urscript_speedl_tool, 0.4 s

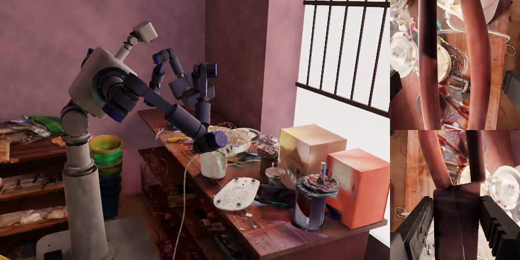R 27 526 1763, 8 79 60, 88 -34 33, 33. L -7 525 1841, 42 89 -15, -85 34 -40, 76. Camera 849, 0 34 94, 100 0 0

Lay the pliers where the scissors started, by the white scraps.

speedl(in_tool([-0.024, 0.001, -0.009, 0.02, 0.01, 0.05]), a=5) # right
rq_move(255) # right
speedl(in_tool([-0.044, 0.006, -0.051, 0.01, 0.00, -0.10]), a=5) # left
rq_move(16) # left
